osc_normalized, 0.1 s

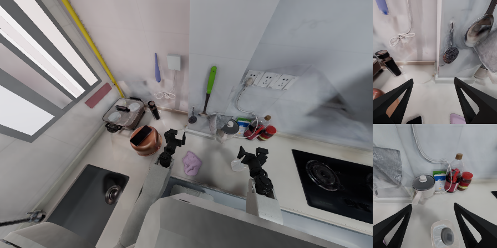R 447 -240 487, 93 1 -36, -1 -100 -3, 89. L 459 215 484, 97 -1 -24, -2 -100 -1, 89. Base. Head 14 57. Camera 143 75 1102, 53 14 -84, 25 -97 0

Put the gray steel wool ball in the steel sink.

[0.000, 0.000, 0.000, 0.000, 0.000, 0.000, -0.98, 0.041, -0.130, -0.052, 0.001, -0.082, -0.034, -0.99, 0.000, 0.000, 0.000, 0.000, 0.000]
